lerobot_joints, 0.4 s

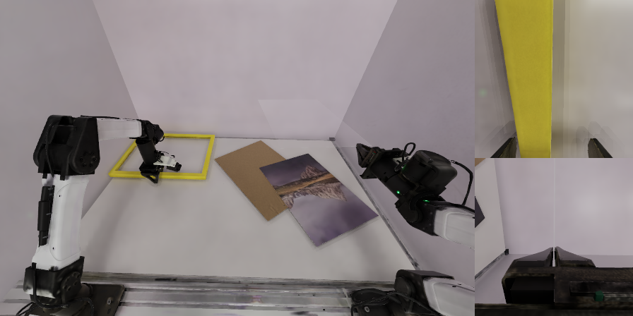R joints -1 59 22 35 -8 91, 360 -382 258, 99 12 -3, 3 -1 100, 1. L joints -6 133 103 -61 0 84, 438 358 20, -1 1 -100, -100 0 1, 59. Camera -89 6 590, 76 0 -66, 2 -100 1
{"right_j1.pos": -1.0, "right_j2.pos": 58.7, "right_j3.pos": 22.4, "right_j4.pos": 35.3, "right_j5.pos": -7.8, "right_j6.pos": 90.8, "right_grip.pos": 2, "left_j1.pos": -5.8, "left_j2.pos": 132.7, "left_j3.pos": 103.3, "left_j4.pos": -61.0, "left_j5.pos": -0.1, "left_j6.pos": 84.1, "left_grip.pos": 65}

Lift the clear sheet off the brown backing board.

{"right_j1.pos": -1.0, "right_j2.pos": 58.7, "right_j3.pos": 22.4, "right_j4.pos": 35.3, "right_j5.pos": -7.8, "right_j6.pos": 90.8, "right_grip.pos": 0, "left_j1.pos": -6.4, "left_j2.pos": 129.5, "left_j3.pos": 108.8, "left_j4.pos": -69.9, "left_j5.pos": -0.3, "left_j6.pos": 83.5, "left_grip.pos": 66}
